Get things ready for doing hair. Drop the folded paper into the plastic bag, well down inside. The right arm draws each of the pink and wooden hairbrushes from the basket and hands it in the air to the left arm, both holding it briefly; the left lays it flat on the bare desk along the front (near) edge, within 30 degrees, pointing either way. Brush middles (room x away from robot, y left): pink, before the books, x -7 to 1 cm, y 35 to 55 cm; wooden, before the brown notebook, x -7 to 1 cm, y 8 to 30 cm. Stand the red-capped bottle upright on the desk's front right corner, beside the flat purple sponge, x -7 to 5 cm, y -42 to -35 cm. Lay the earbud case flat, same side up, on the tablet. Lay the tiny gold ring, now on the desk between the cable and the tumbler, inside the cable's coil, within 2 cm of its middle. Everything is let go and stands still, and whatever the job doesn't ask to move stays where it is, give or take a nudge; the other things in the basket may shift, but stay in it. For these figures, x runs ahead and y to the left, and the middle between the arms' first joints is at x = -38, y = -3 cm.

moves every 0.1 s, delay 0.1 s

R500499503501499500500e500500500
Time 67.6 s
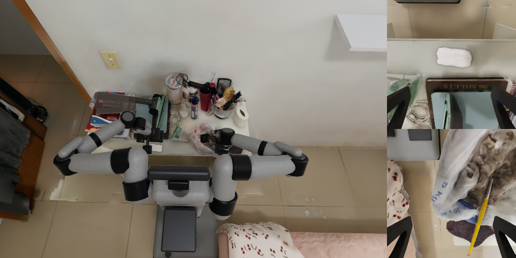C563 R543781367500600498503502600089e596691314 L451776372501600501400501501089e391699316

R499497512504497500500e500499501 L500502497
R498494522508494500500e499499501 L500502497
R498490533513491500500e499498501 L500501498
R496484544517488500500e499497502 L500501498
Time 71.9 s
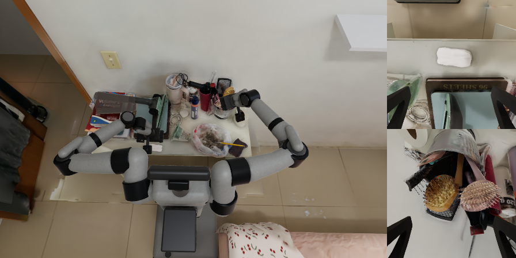C563 R556745420495582557405514473090e592681320 L451776372501600501400501500089e391699316

L509510502499488497500e501504501
L511514502498485496500e501505501
L511515504498482495500e501506501
L510517505499479496500e501507501
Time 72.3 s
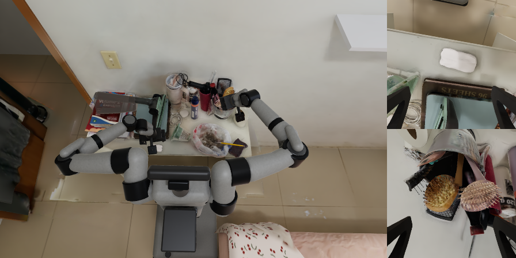C563 R556745420495582557405514473090e592681320 L454781373504600500402504481089e392700316

L509519504499478496500e501507501
L507522500498477497500e501508501
L502522501498476499500e502508501
L499523500498476499500e502508501
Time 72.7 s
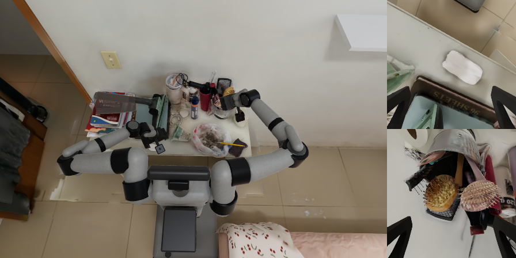C563 R556745420495582557405514473090e592681320 L456789375507600501414507450089e392703317

L497523498498477500500e502509501
L495522496499479501500e502508500
L494520494499480502500e502507500
L491519493499482503500e502507500
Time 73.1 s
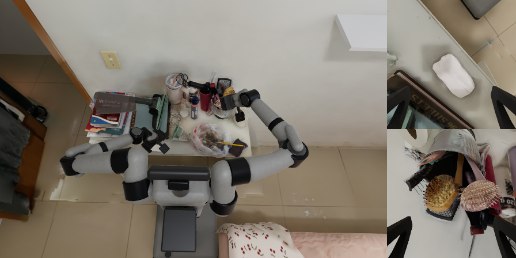C563 R556745420495582557405514473090e592681320 L454797375505600502434505425089e393706317

L491516493499485503500e502506501
L493513493499488503500e501505501
L495510494499491502500e501504501
L498506497500494501500e501503500
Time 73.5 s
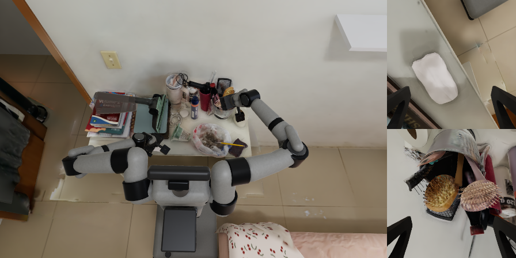C563 R556745420495582557405514473090e592681320 L450803372500600501451501413089e393707317

L499503498e500501500
L501502499
L502501499
hold
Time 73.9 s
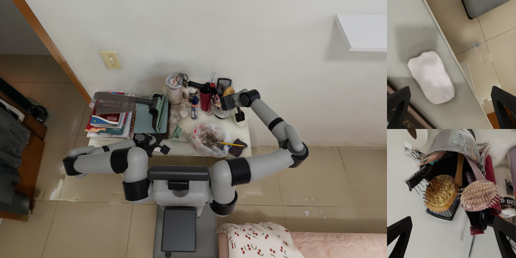C563 R556745420495582557405514473090e592681320 L449804372499600501454501411089e394708317

hold
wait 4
L499504505500493499495
L499507510500486500495
L499506509500489500490
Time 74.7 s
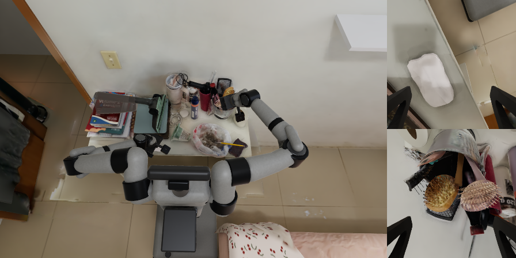C563 R556745420495582557405514473090e592681320 L449805372500600501460500408086e394709318

L502503510500489499490
L500506512500485500490
L500505510501489500491
L502507506501493499494
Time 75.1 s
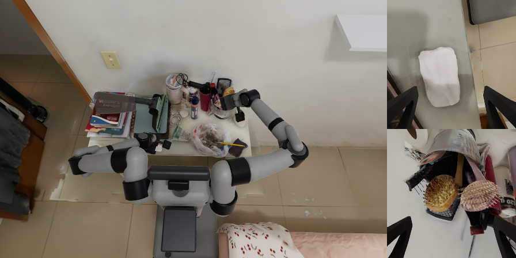C563 R556745420495582557405514473090e592681320 L449808376499600500478500402070e396714320

L500510507500493500500
L499509506500494500500
L502507503
L500506502
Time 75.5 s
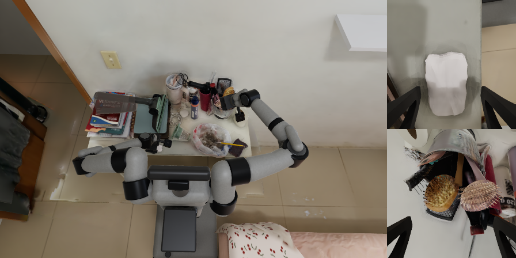C563 R556745420495582557405514473090e592681320 L449811377500600500486500401066e397718321

L499504503
L499500504
L499499504501500500495
L499499503501500501495
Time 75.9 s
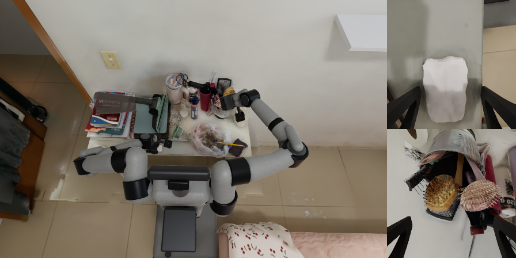C563 R556745420495582557405514473090e592681320 L449813377500600500487500401066e397720321

L499499503501500501490
L499499503501501500490
L498499502500500500490
L498499502500500500490
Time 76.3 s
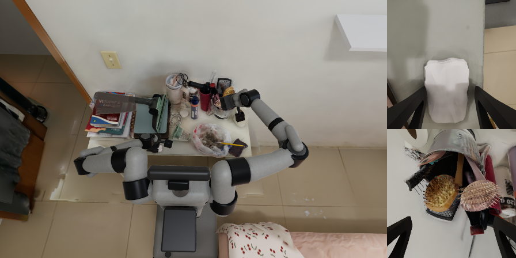C563 R556745420495582557405514473090e592681320 L450813377501600500486500401051e398720321

L499500500500500501490
L499500499500500500490
L499500500500500500490
L500500498499500500490
